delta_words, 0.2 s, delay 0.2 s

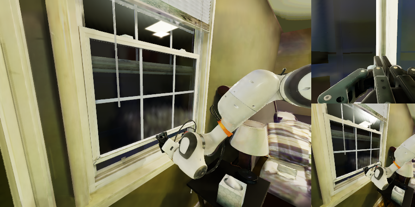R 17 364 727, -48 0 88, 0 100 -1, 3. Camera 711, 0 20 98, 100 -1 0

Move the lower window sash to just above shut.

R left 6 up 30 away 8 tipnear 1 tipright 1 close 3
